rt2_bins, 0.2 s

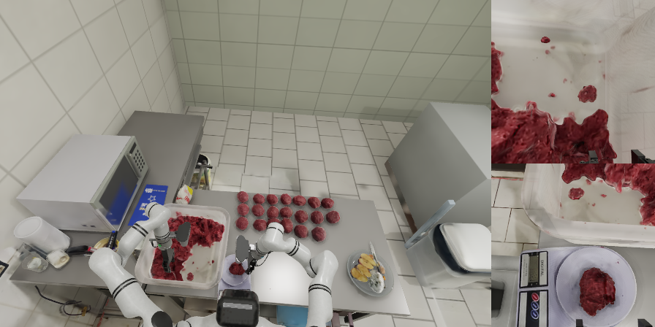R 296 -19 125, -1 26 -97, 100 5 1, 66. L 264 324 125, -27 0 -96, -96 -1 27, 44. Camera -41 -12 1200, 65 3 -76, 7 -100 2

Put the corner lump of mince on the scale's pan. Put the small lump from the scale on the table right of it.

0 127 130 128 128 129 129 0 128 131 128 128 128 128 85
